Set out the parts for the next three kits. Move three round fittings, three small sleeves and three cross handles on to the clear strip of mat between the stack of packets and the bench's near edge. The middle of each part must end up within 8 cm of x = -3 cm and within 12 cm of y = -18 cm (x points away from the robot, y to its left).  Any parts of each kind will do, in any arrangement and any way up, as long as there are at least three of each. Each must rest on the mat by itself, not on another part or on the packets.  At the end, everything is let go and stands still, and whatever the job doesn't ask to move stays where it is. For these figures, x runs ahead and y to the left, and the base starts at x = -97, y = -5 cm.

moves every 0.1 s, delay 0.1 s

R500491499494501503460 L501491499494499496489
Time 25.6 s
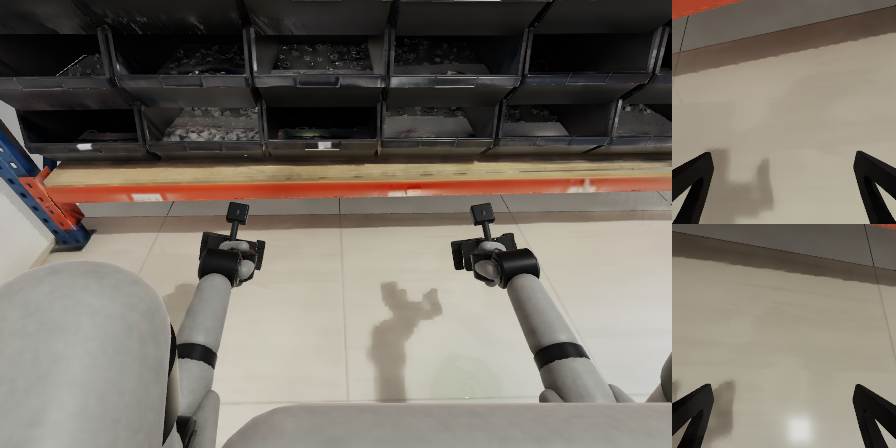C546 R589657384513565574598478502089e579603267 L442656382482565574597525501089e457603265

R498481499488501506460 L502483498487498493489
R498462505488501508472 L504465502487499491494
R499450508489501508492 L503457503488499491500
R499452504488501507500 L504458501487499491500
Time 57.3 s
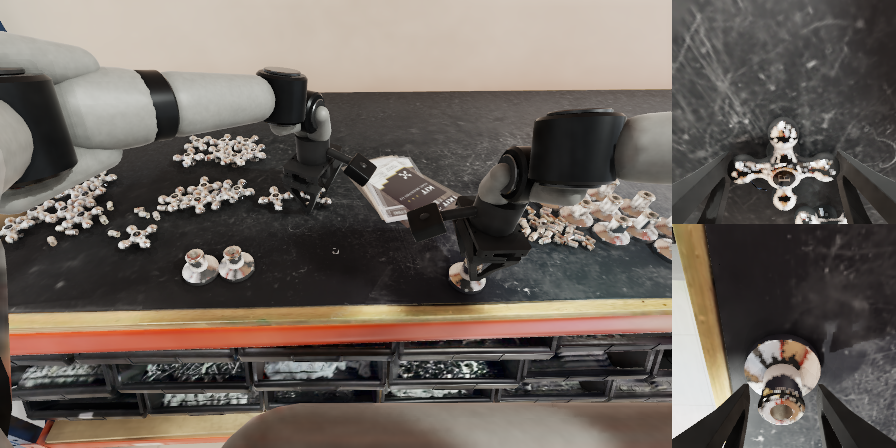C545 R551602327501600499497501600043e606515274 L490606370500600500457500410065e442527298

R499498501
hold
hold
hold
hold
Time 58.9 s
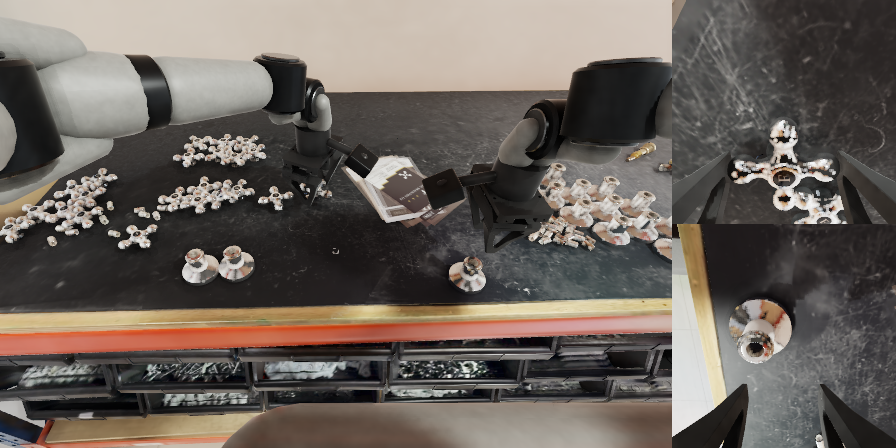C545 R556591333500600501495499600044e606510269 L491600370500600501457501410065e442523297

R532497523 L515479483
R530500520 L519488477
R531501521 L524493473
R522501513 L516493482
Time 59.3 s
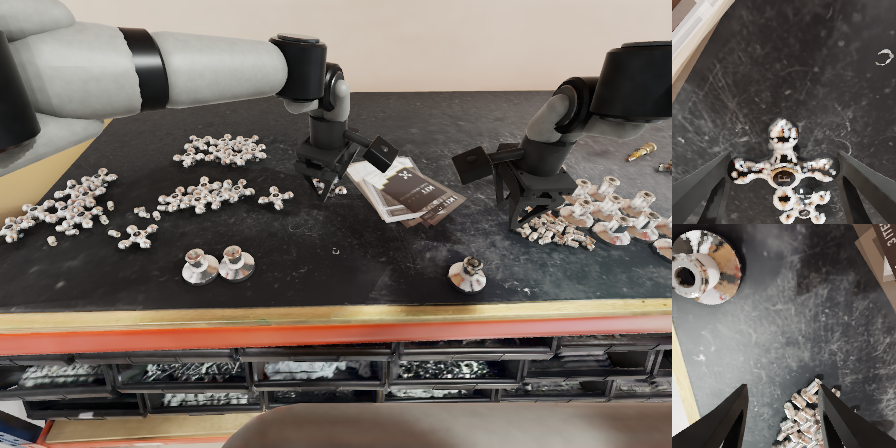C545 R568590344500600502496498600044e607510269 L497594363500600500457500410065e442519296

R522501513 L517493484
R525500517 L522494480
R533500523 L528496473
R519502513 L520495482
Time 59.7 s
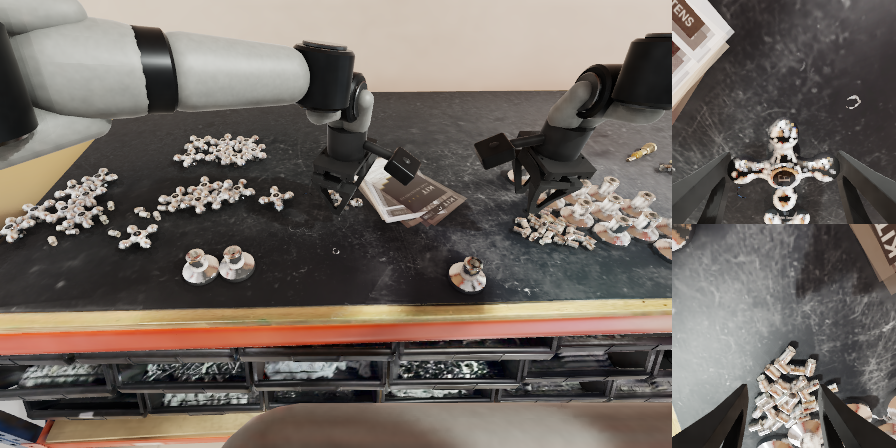C545 R579589352500600502497498600044e608512270 L505594355499600500457499410065e443517295

R517503512 L519494482
R522502517 L522495477
R531501523 L529496471
R518502511 L520496482
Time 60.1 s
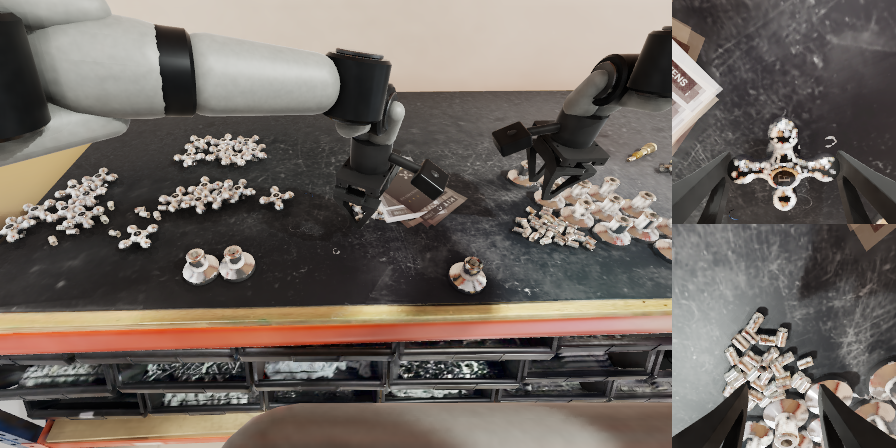C545 R587589360500600502496498600044e607514273 L513594347500600500458500409065e445517296

R513503509 L518495483
R516502513 L521496478
R525502517 L529496470
R523504515 L529497470
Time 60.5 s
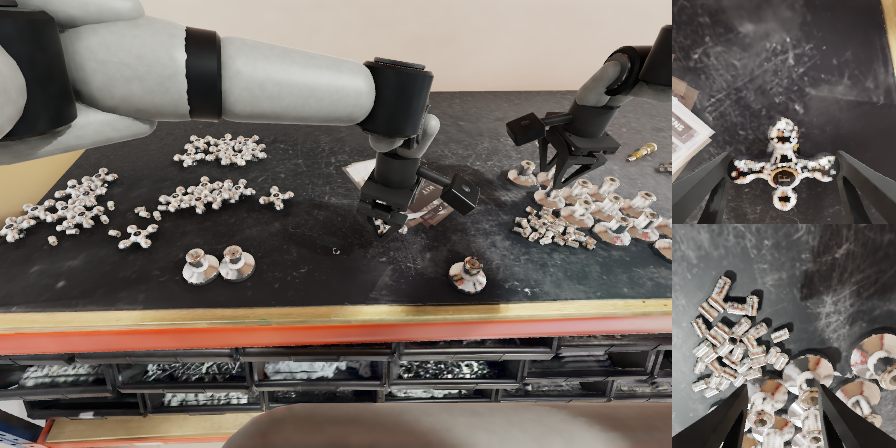C545 R595589366500600502496498600044e606517277 L521594339500600500458500409065e449517298

R520506514 L527499472
R514506509 L521500477e512506507
R509508505 L517507482e510511507
R507509504 L512513487
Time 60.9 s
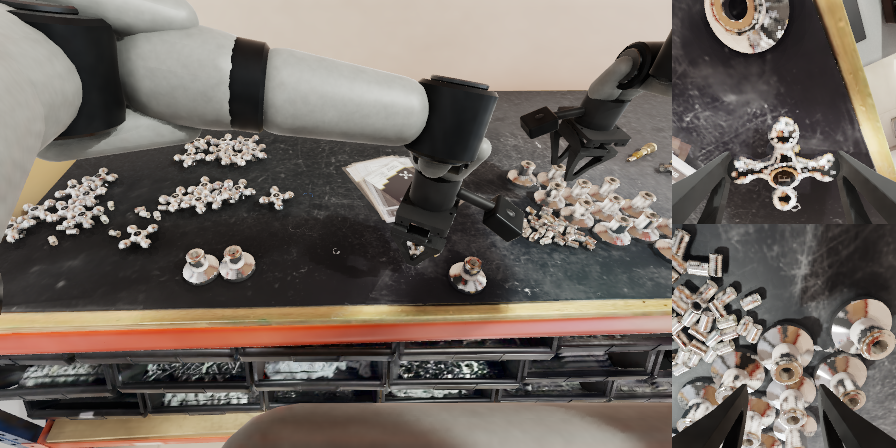C545 R602590372500600502497498600044e605521281 L531595330500600500457500410065e455519301

R507509503 L510513489
R504507500 L506512494
R502503498 L503509499
R501501498 L500508500
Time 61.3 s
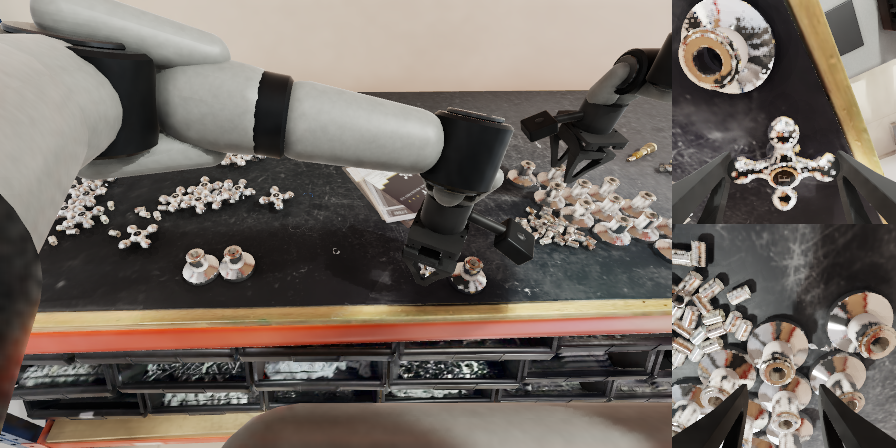C545 R604593374500600502497498600044e604523283 L534601326500600500456500410065e458524303

R502500498 L500506499
R502501498 L500504499
R502501498 L500503500
R501501498 L500504501
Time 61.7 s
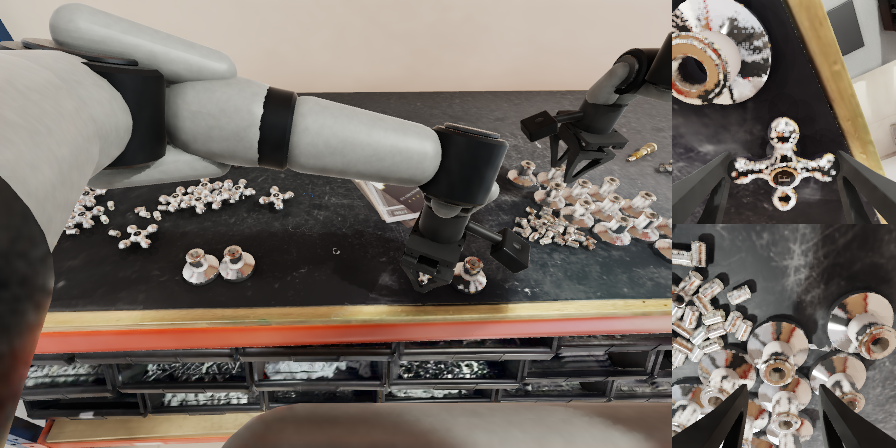C545 R604593374500600501497499600044e604523283 L534604326500600500456500410065e458526304

L500504500
Re497494501 L500502500
Re496493501 L500500500
R498496501 L500499501500499500514
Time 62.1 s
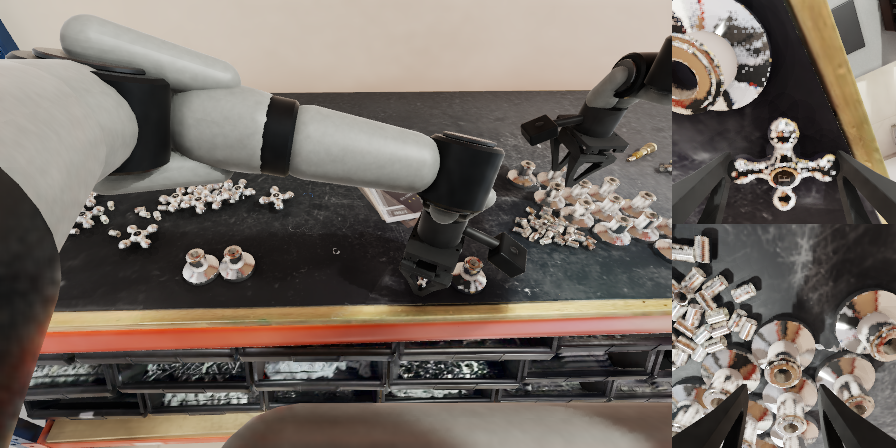C545 R605595372501600499497501600044e603523284 L534606326500600499457499410065e458527304

R497493504 L500498501500499500514
R498495502 L500498501500499500512
L500497500
L500497500
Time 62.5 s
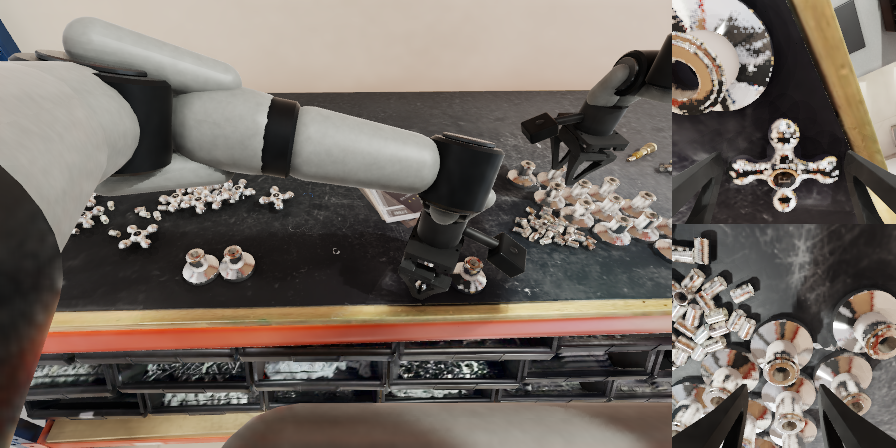C545 R604594373501600500497500600044e603522284 L534607326500600499457499410077e459528304

L500497500
L500497500
L500498500
hold
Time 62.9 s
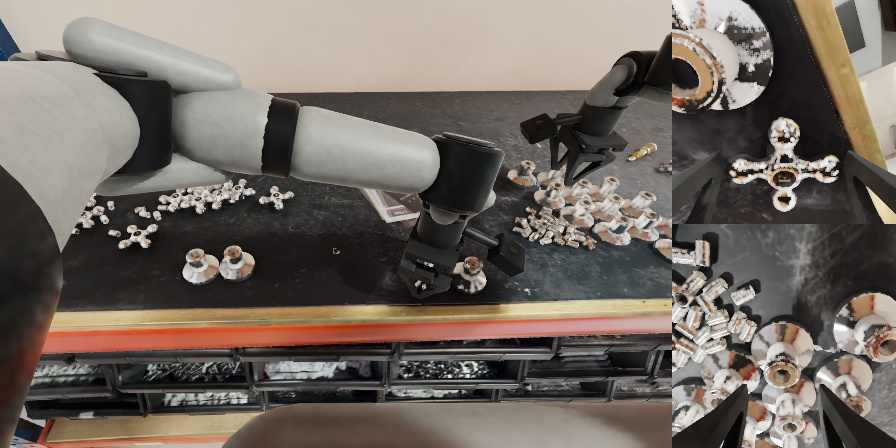C545 R604594373501600500497500600044e603522284 L534607326500600500457499410077e458527304

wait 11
R501501500 L500489500
R501503500 L500479500
R501505499 L494470503500496500500
R501506498 L486468506499491500500
R501506498 L488480505499493500500
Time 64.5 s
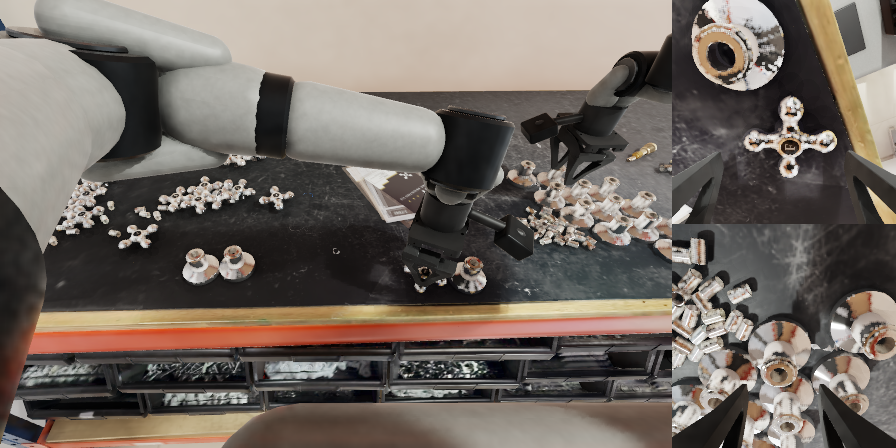C545 R604594374501600501497499600044e603522284 L533598328501600500461501408077e457523303

R501507497 L482490509499495501500
R501507498 L474495513499494501500
R501507498 L468494518499492500500
R501507498 L469494519499492500500
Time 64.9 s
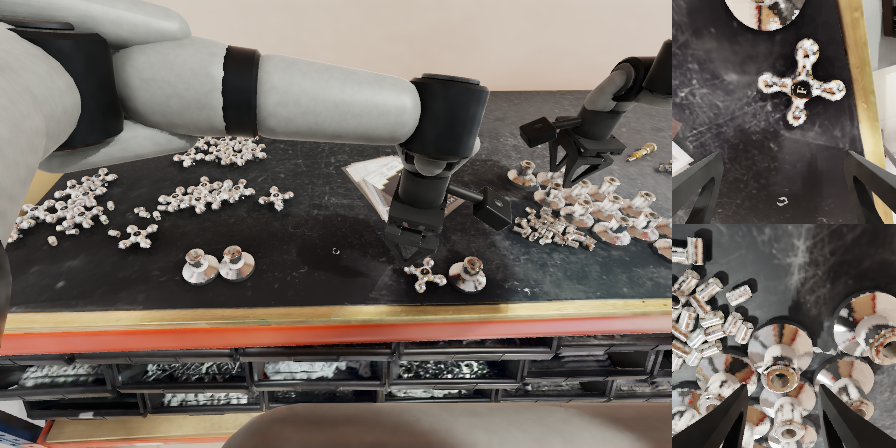C545 R604596373500600501497499600044e603522284 L525594333500600501471501404077e452520301

R501507498 L469498518499492500500
R501507498 L468500519499492500500
R501506498 L479499512499495500500
R501505499 L479500511498495500500
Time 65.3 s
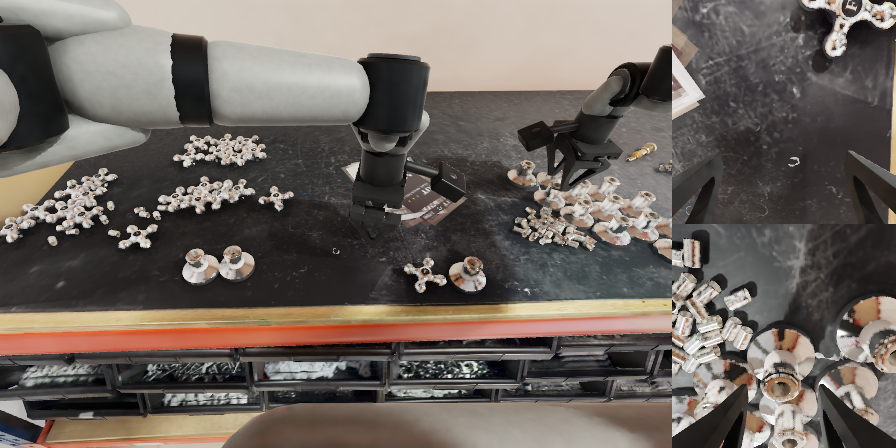C545 R604597373500600501497499600044e603523284 L513592341500600502482502402077e445519297

R502505499 L476500514498494500500
R502506499 L468500520499492500500
R502505498 L477500512499495500500
R501504499 L479500511499495500500
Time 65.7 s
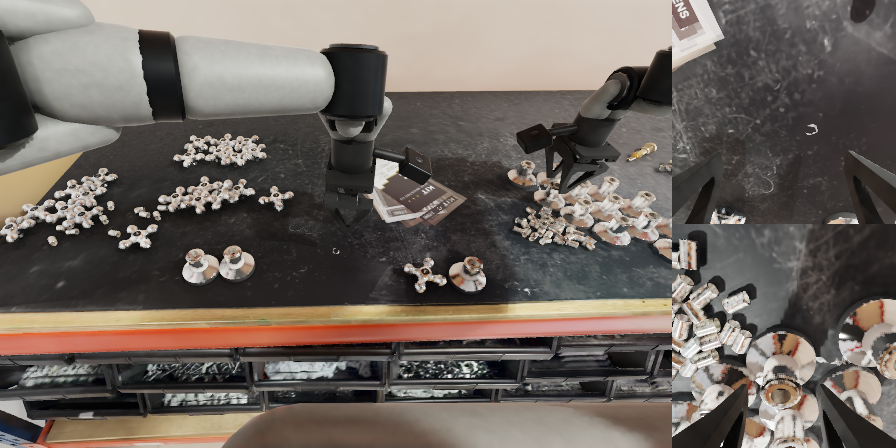C545 R604599373500600501497499600044e603524285 L504593348500600501490501400077e441518295

R502504499 L476500515499494500500
R502505499 L468500520499492500500
R502504498 L477500513499495500500
R502503499 L479499512500496500500
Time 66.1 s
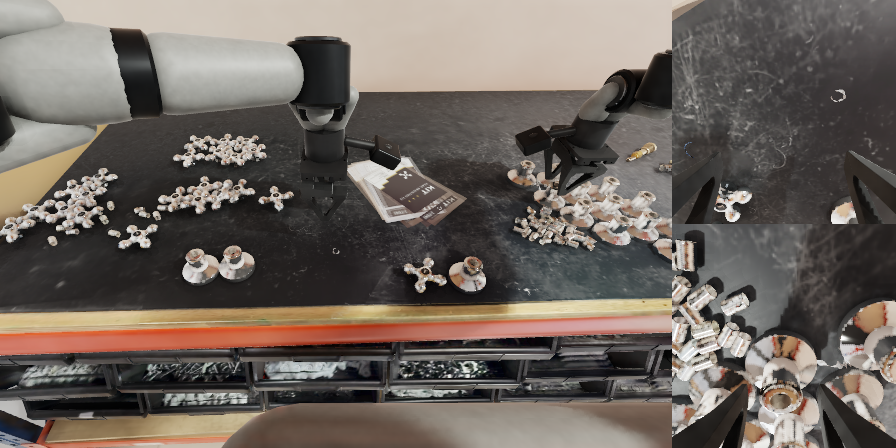C545 R604600373500600501497499600044e603524285 L494593354500600500500500400077e439519294

R502503499 L476499516500495500500
R502504499 L468499521500492501500
R502504499 L466501520499490501500
R502504498 L472501517499492500500
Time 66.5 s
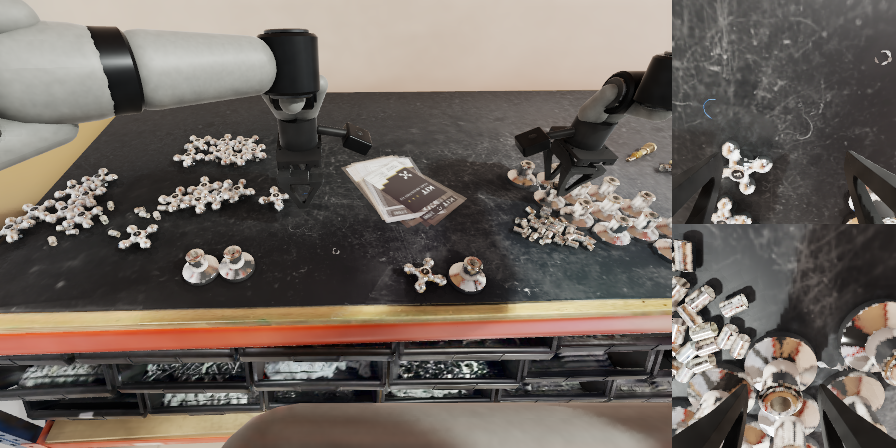C545 R604600373500600501497499600044e603524285 L484592361500600501509501400077e437519293

R502503498 L478501514499494500500
R502502499499501500460 L482502510499494500500
R502502498499501500460 L485503508500494500500
R502502498499500499471 L488504507500495500500
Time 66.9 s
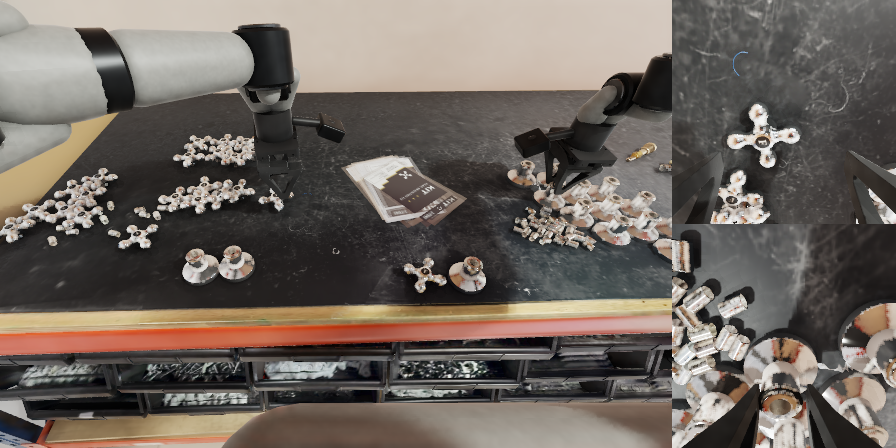C545 R604601373500600501497499600027e603525285 L475593367500600500520500402077e437520293

R502502498499500499476 L490503506500495500500
R502501498500500500476 L493501505500497500500
R500501499500500500476 L497503503500499500500
R501501498 L498505502500499501500
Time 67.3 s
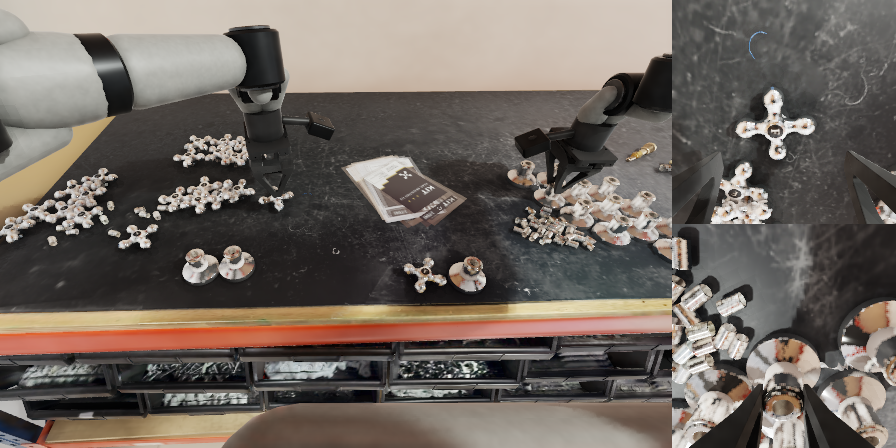C545 R604601374500600501497499600025e603525285 L471594369501600500526500403077e437522294

R501501498 L498507501
L498507502500499500500
L497507502
L498504502
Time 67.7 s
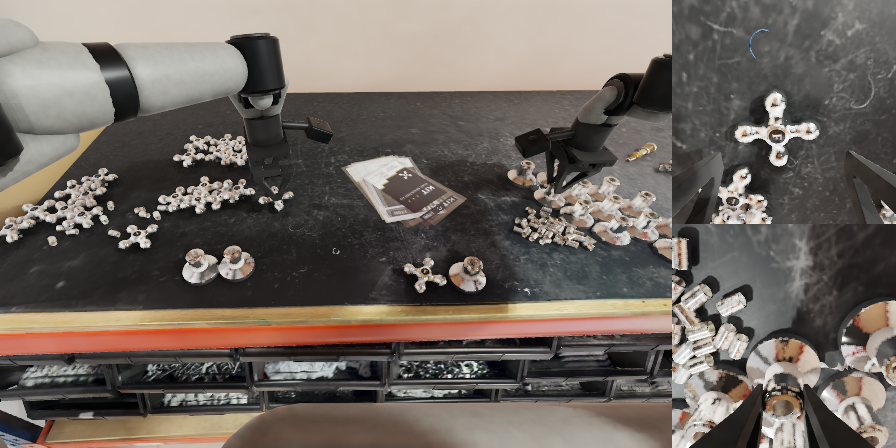C545 R604601374500600501497499600025e603525285 L471597369501600499527499404077e437523294

hold
L499498502
L500498502
L499499502
L499498502
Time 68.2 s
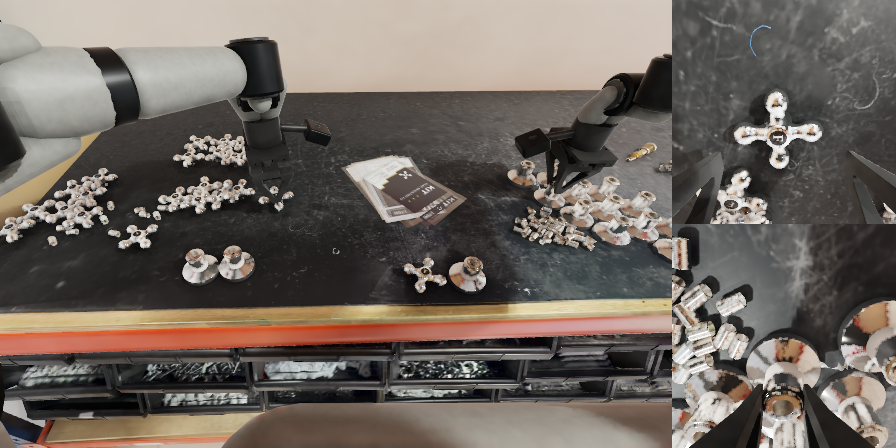C545 R604601374500600501497499600025e603525285 L470598370501600499528499404077e437524294

L500499501
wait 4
R500489499 L500500500
R500478499 L501502500500499501500
R490469496 L502504500
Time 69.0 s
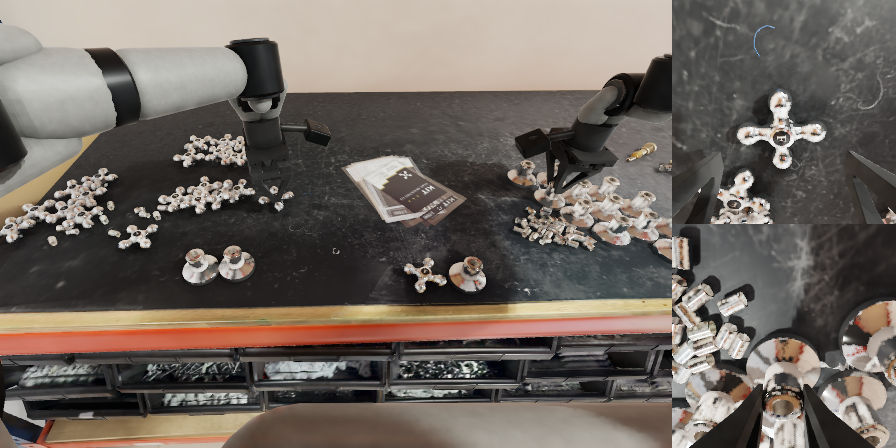C545 R605601373500600500497500600025e603524284 L470598370501600500528499404077e437524294

R480461496 L502505500
R469468494 L500505500500498500500
R467479491 L499505499
R467487490 L500504499
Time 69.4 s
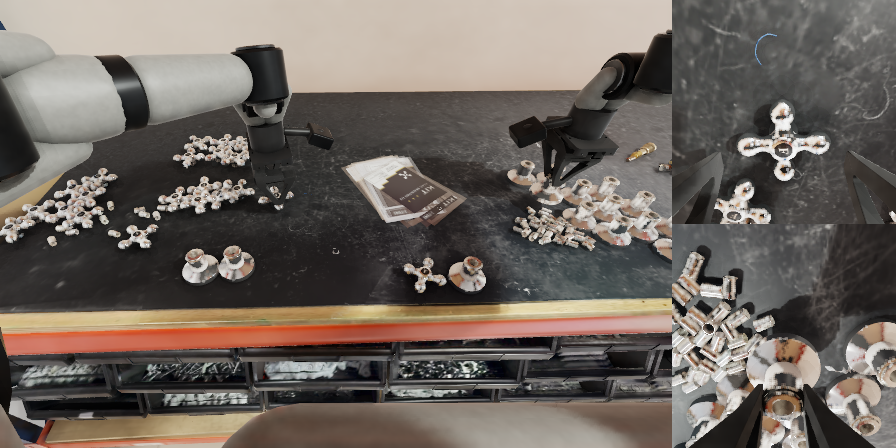C545 R596593368501600499496501600025e604519281 L471600371500600500528500404077e438525295

R467488491 L501503499
R467486492 L500503499
R465485493 L499503499
R466487492 L499503499
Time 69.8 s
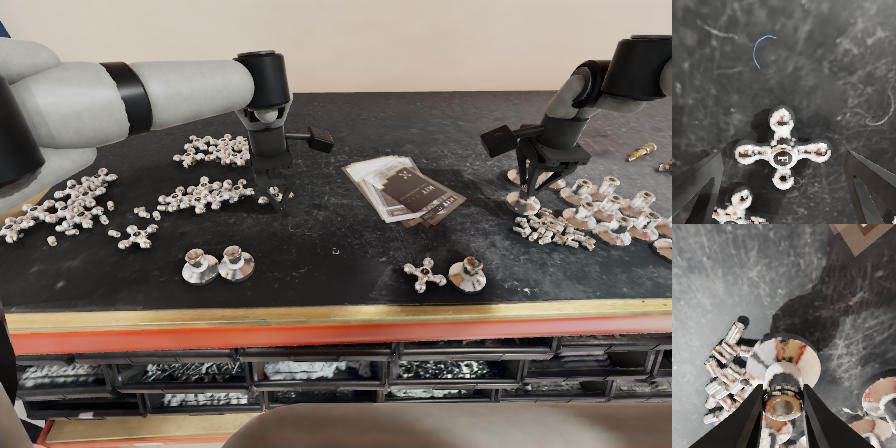C545 R583594362501600498497502600025e604516279 L471602370500600500528500404077e438526296

R465488491 L500503500
R463488491 L500503500499499500500
R461488492 L500502500
R461489491 L500502499
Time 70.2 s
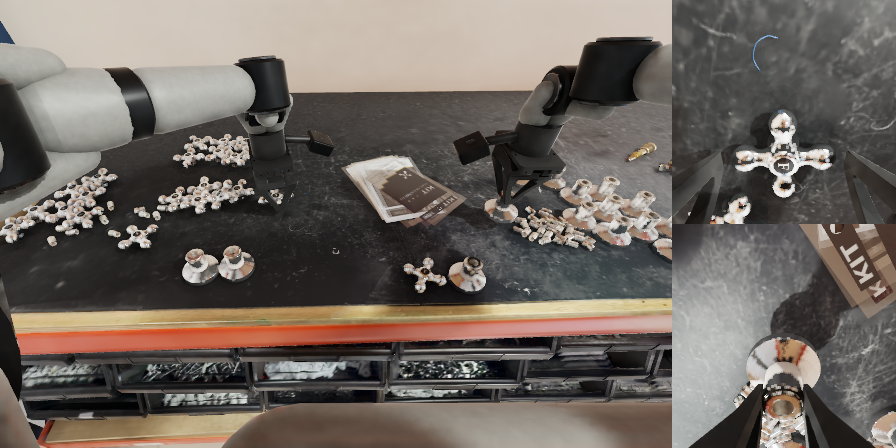C545 R570593357501600499498501600025e603514279 L471604371500600500529500404077e438527296

R461489490 L500502499
R462490490 L499502499
R462489491 L499501500
R463490490 L499501500
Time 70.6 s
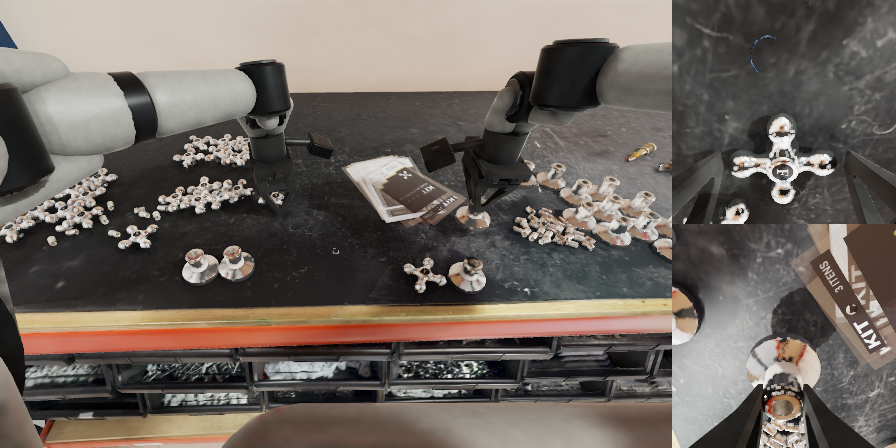C545 R556593351501600499498501600025e600514281 L471605370501600499529499404077e438528296

R462491490 L499501500
R462492489 L500501499
R470492492
R475497494e493505510 L500500500
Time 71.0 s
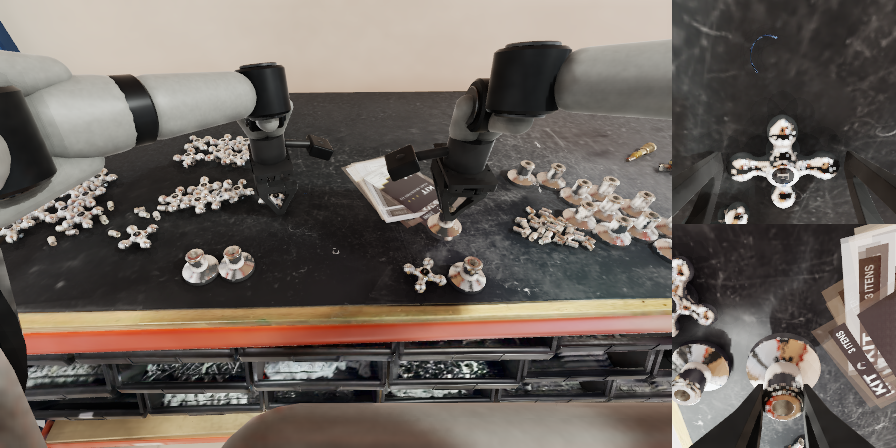C545 R543593346500600499497501600025e597515285 L471606370500600499530499404077e438529296

R479501496e493507511
R479503495 L499500499
R486504498 L499499500501499500460
R492505500 L500499499500499500460
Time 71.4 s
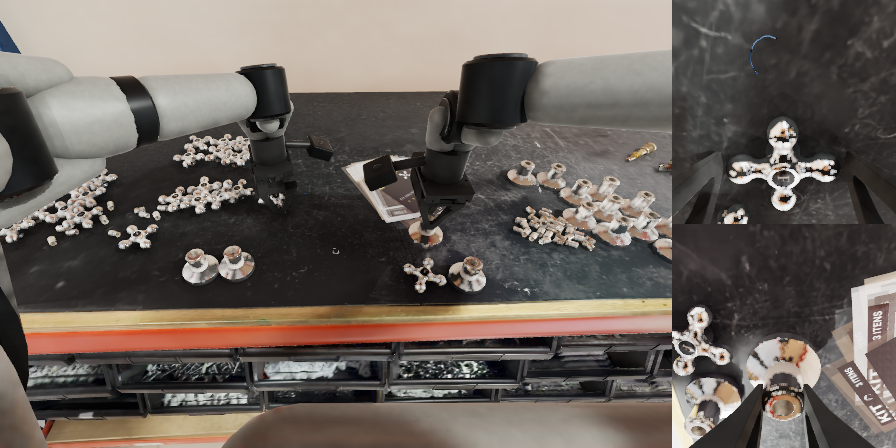C545 R536595344500600500497500600025e594517289 L471606371500600500530499404071e438529296

R496506501 L500499498500500500460
R497503501 L500499498499500500460
R498500503 L500499498499499500460
R498500504
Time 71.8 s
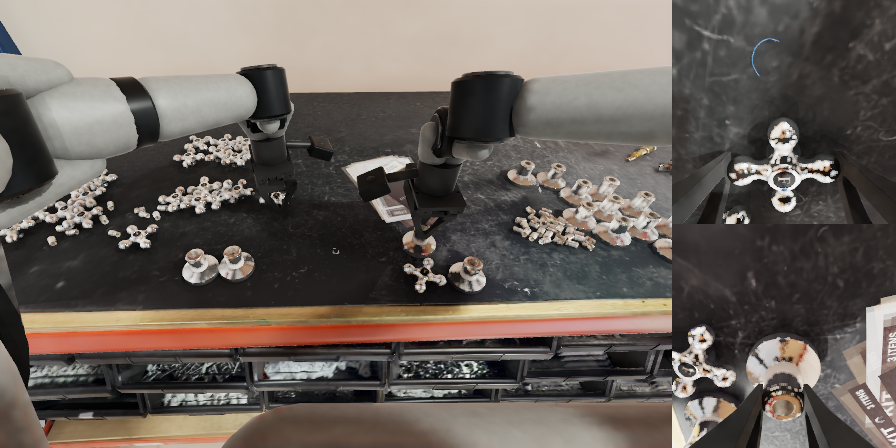C545 R534599343500600499496501600025e594520290 L471606371500600500529500404065e438529296

R499501504
R500500504
R501498505
R500498505
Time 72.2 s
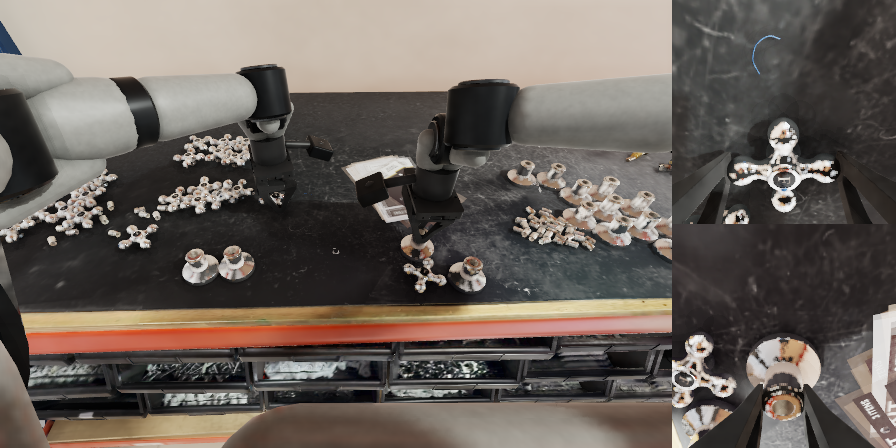C545 R534601342500600499496501600025e594521291 L471606371500600500530500405065e438529296

R500498505501501500522
R501498505501501500522
R501498505501501500519
R499494505
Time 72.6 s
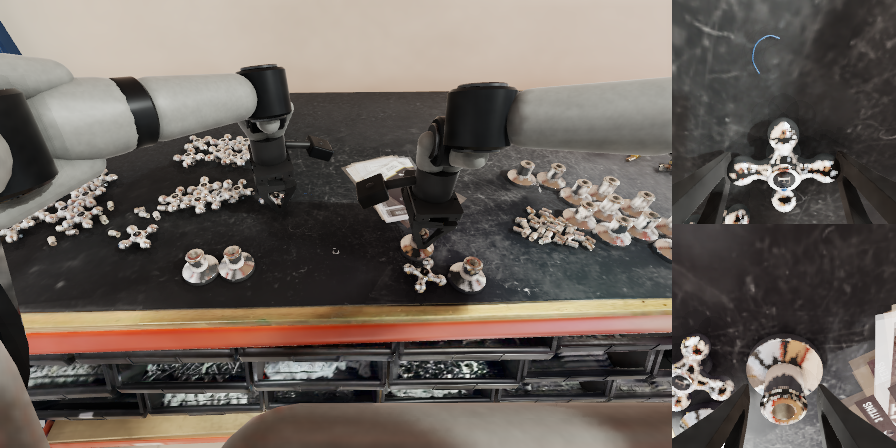C545 R534602342499600499497501600044e594522291 L471606371500600500530500405065e438529296

R499494505
R499494504
R500495503
R500496502
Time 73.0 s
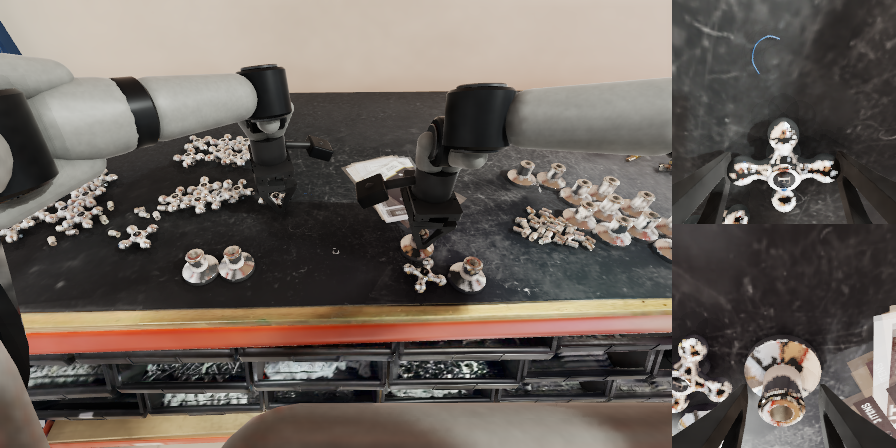C545 R534602343500600499497501600045e594522291 L471606371500600500530500405065e438529296

R500497501
R500497501
R500497501
R500498500
hold
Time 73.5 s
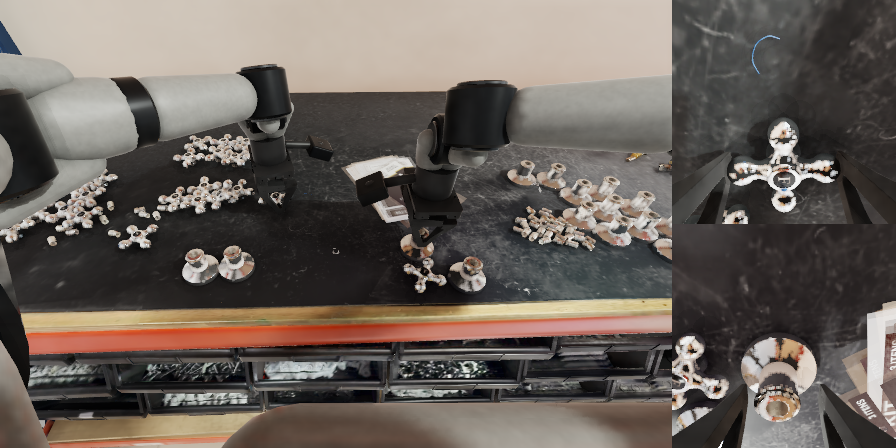C545 R534601343500600500497500600045e593521291 L471606371500600500530500405065e438529296

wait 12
R500489500 L500495500
R500480500 L500490500
R509472507 L500488500
R517471511 L500487500
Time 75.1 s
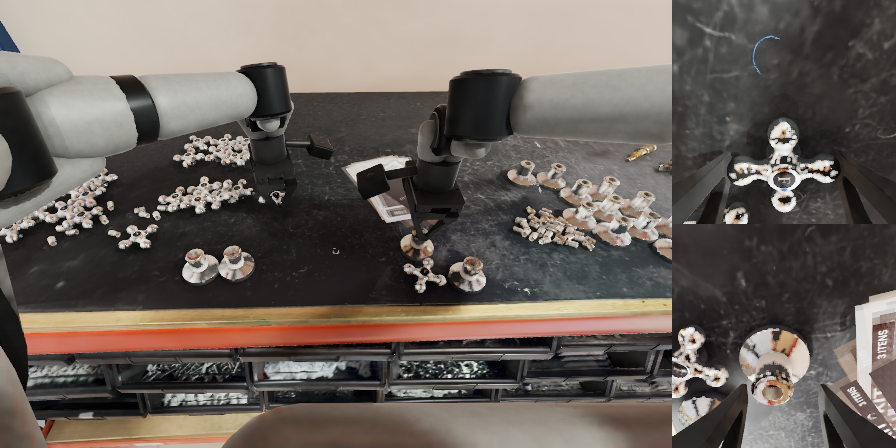C545 R535597344500600501497499600045e594519290 L471605371500600500530500405065e438528296

R525481517 L499489499
R531490522 L499490499
R531496520 L500491499
R530497519 L506484495500505500490
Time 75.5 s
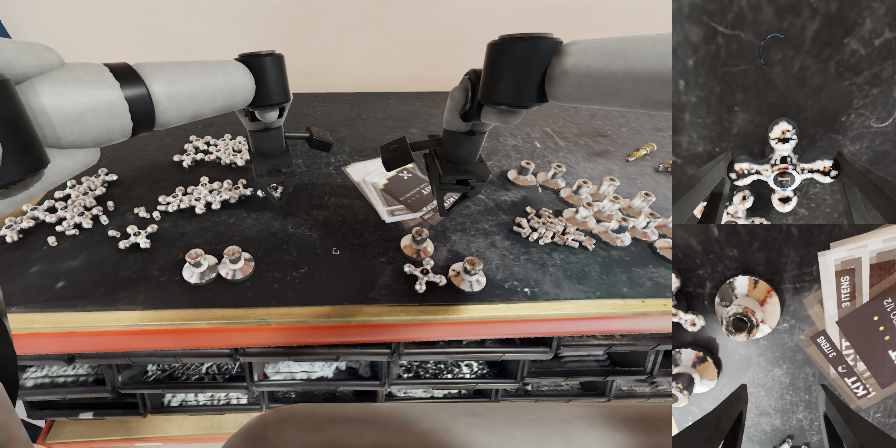C545 R544591351500600501497499600045e596515287 L471602371500600500531500405065e438526296

R529498520 L511478492500509500490
R531500521 L513474492500511500490
R521502511 L507482496500507500490
R520501511 L514492490500506500490
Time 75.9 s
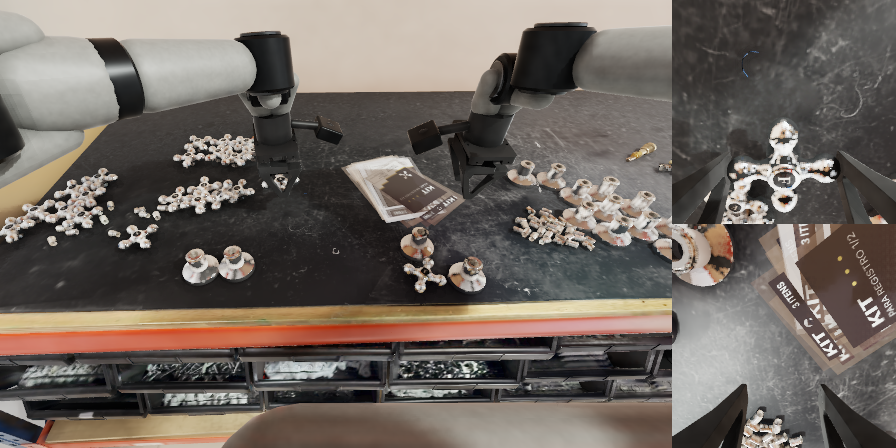C545 R555590360500600502498498600045e598515285 L475594369500600500521500402065e438522294

R524500516 L524496484500509500490
R532500521 L533497479499511500490
R520502511 L520495489500507500490
R518503510 L521495490501507500490
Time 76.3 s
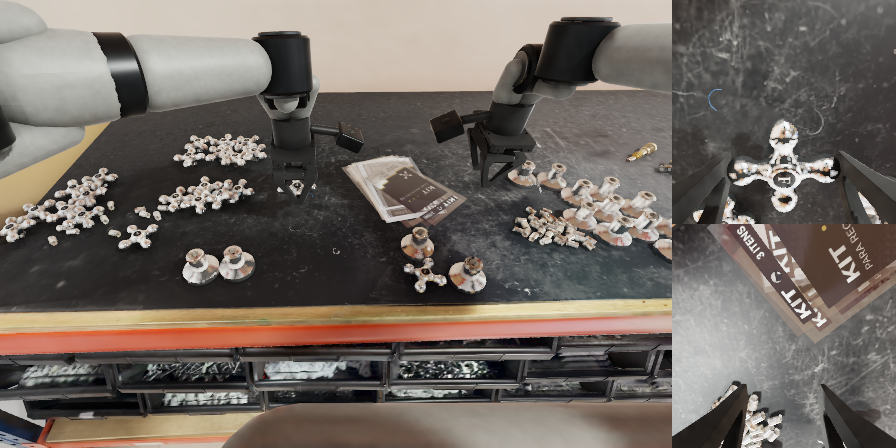C545 R565590367500600502498498600045e598517286 L484594363501600499510499400065e438520294

R523501515 L525498485501508501490
R531500520 L533499481501510500490
R518502511 L523497489501507500490
R515503510 L521497489501507500490
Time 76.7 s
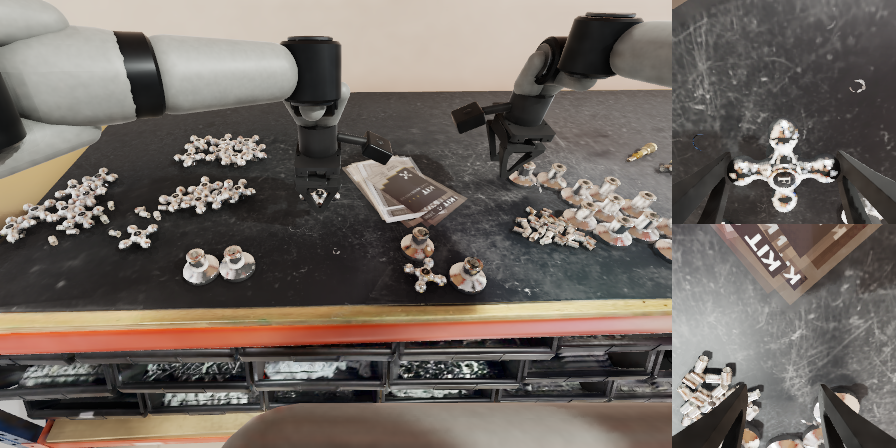C545 R575589374500600502499498600045e598519287 L494593357500600499499499400065e440520295

R519502514 L525498485501509500490
R527501518 L533498481500511500490
R517503509 L522497489501507500490
R513504509 L521498489501508500490
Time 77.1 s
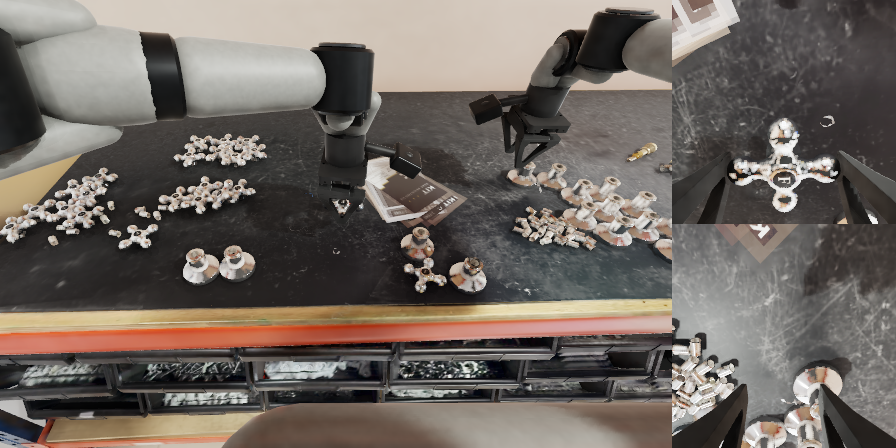C545 R584589380500600502499498600045e596521290 L504593351501600498488499401065e443519296

R517503513 L525500486501510500490
R521502513 L528501485501511500490
R518505510 L523507490502512500490
R513506510 L517513493502512500490
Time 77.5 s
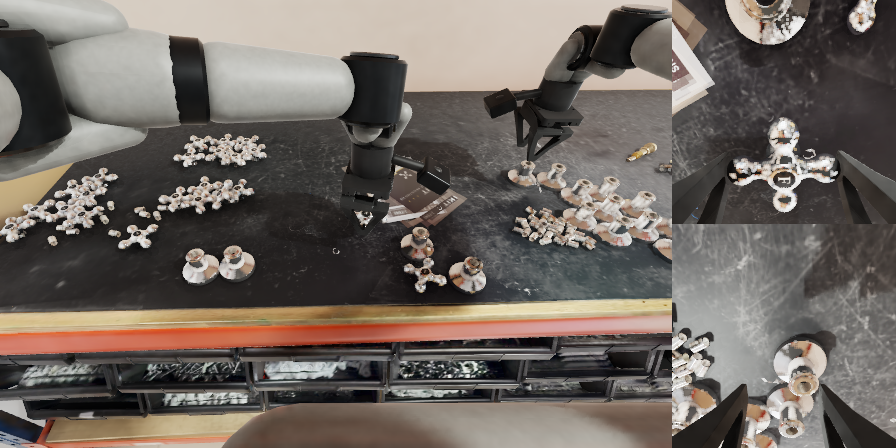C545 R592589386500600502499498600045e593524294 L513595345500600498477498403065e446520298

R511506508 L514514493501510500490
R506508504e485501511 L509513496501509500490
R503510501e486499509 L505511500502508500490
R501507502 L502510502501506500490
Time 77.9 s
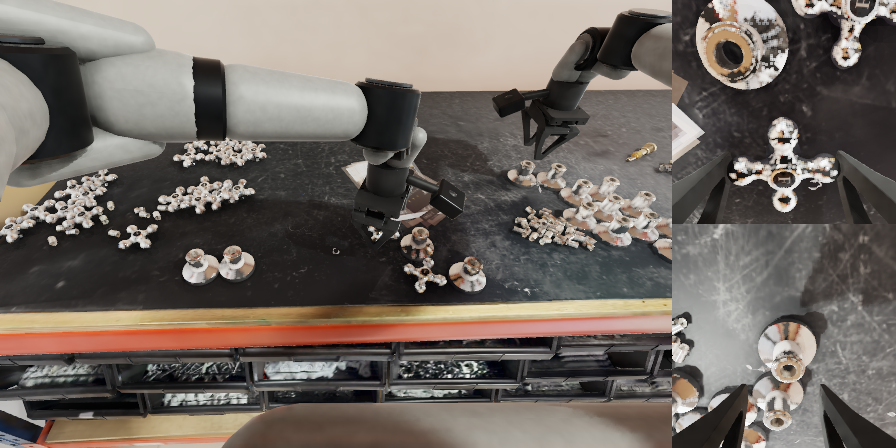C545 R597592389499600500499500600045e588526298 L517600343500600498464498407065e448522299

R500501504 L501508502501505500490
R500501503 L501505502501505500490
L501505501501503500490
R499503499 L501506502
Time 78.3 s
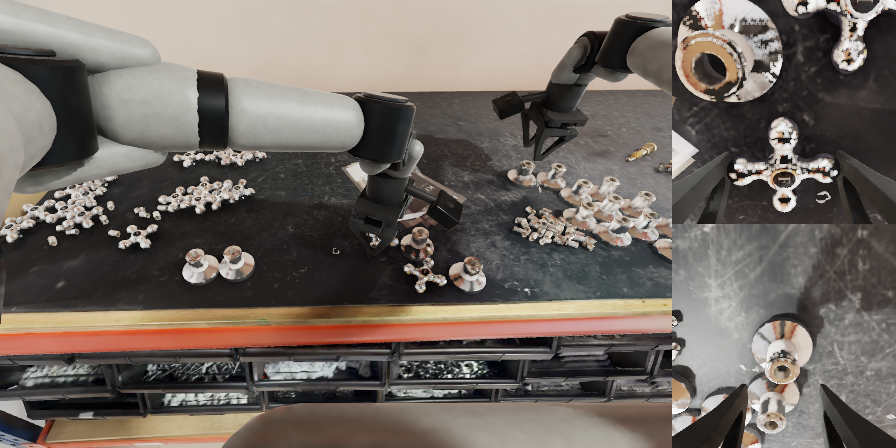C545 R597592391500600501499499600045e586527300 L517604343500600498459498409065e448524300

R499503498 L501506501
R499502498 L500504502
R500502498e494495502 L500502502
R500501498e494495502 L500501502502501500514
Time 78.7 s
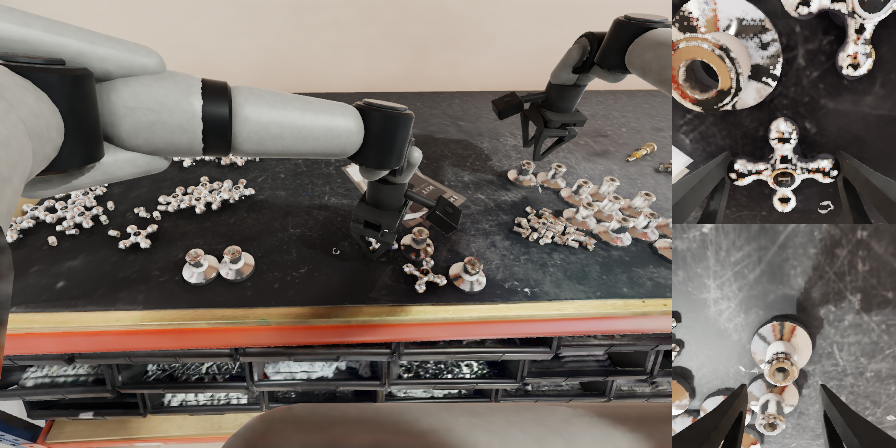C545 R597593390500600500498500600045e585527301 L518606343500600498458498409065e448525300

R498499500 L501500502502501500514
R496495502 L501499502501501500512
R497496502 L501499501
R498496501
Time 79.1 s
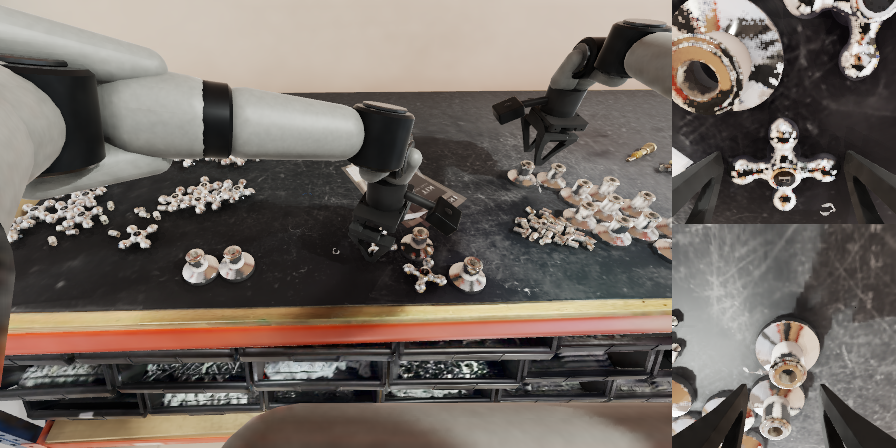C545 R598594390500600499498501600045e584527301 L518606343499600499458499409077e448525300

hold
hold
hold
hold
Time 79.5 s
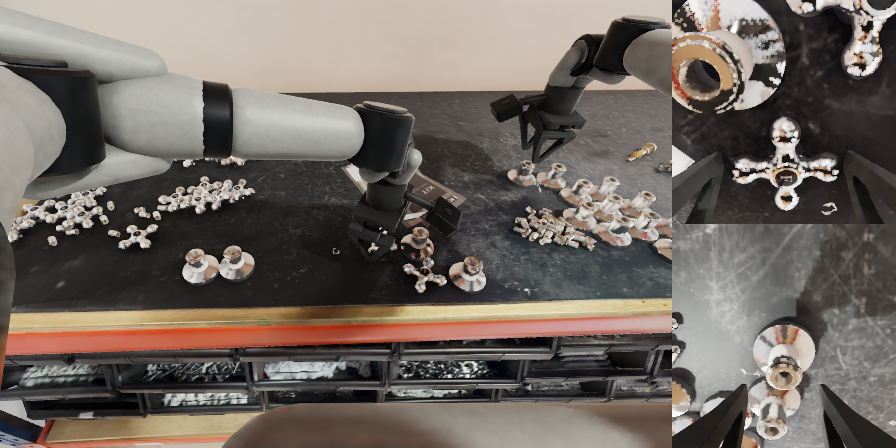C545 R597594390500600500497500600045e584526301 L518606343499600499458499409077e448525300

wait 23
R501501500 L500488500
R502502501 L500478500
R502504501 L492469501500501499500
R501506500 L484464500500502499500
R500508498 L485477499
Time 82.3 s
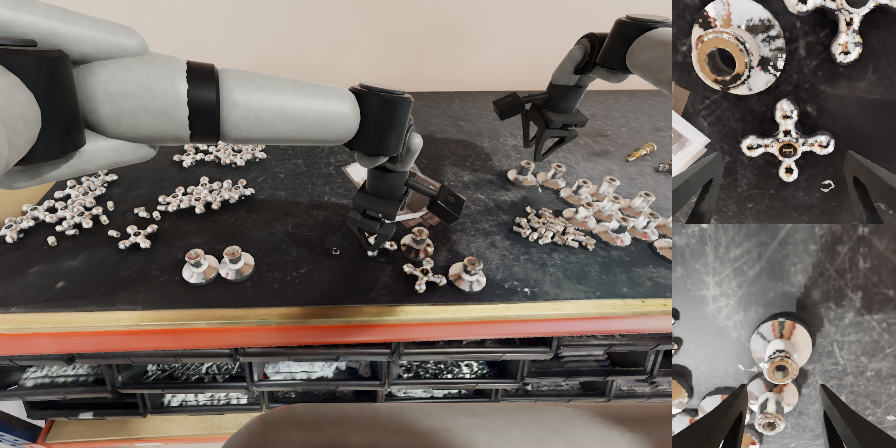C545 R598593391499600501498499600045e584526301 L516599343501600501456501410077e446521298

R501507498 L479487499499501501500
R500506500 L471492497498503500500
R501507499e495500503 L460492499498502501500
R500508499e494500503 L458494500
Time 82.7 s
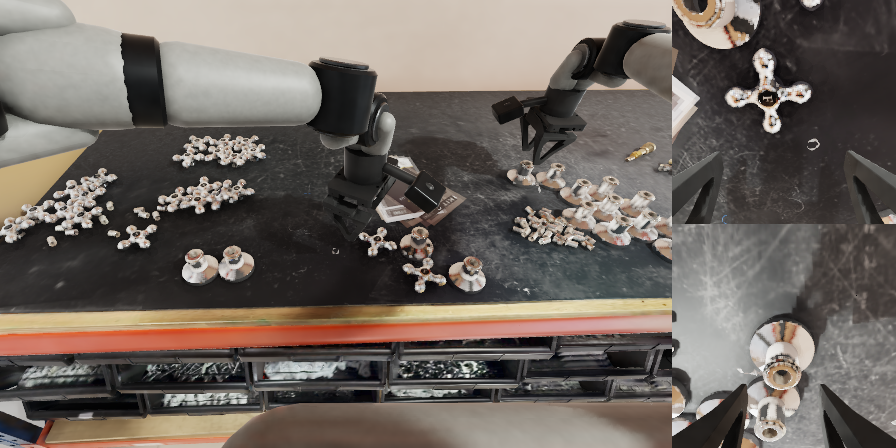C545 R598595391499600501498499600045e583527302 L507594344501600501452502412077e439516292

R499506499 L460496499499501501500
R498504501 L460498499499502501500
R499503500 L472498500
R499504500 L473497499499501501500
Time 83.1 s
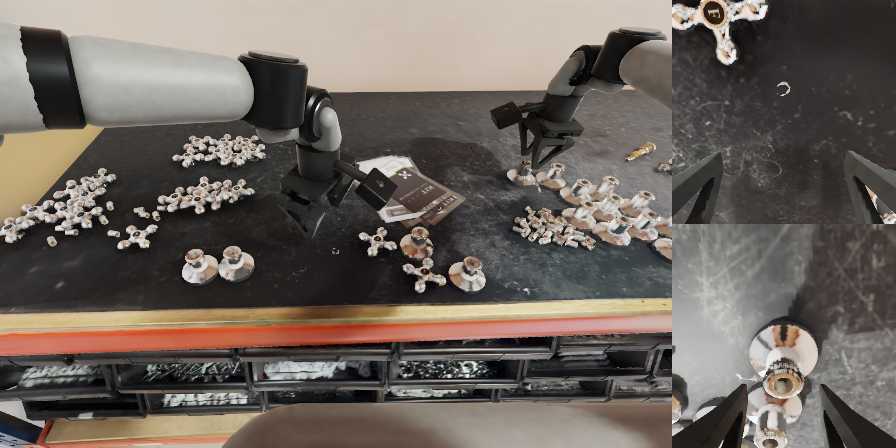C545 R598597391499600500498500600045e582528302 L492593344501600500450501413077e431514284

R499505499 L469497499
R500507499 L458498500499501501500
R500505499 L470499500
R500505498 L471498500500500501500
